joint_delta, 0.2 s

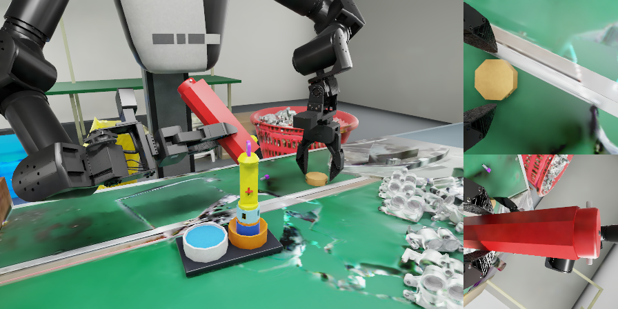R joints -25 -29 59 -56 -12 -72 44, 289 24 192, -13 99 1, 81 10 58, 47. L joints -27 65 -64 -123 24 74 -22, 261 318 17, 0 1 -100, -91 -41 0, 73. Camera 835 -222 366, -85 39 -34, 42 91 -2

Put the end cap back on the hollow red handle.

R500500500500500500500484 L501496497506497496501499
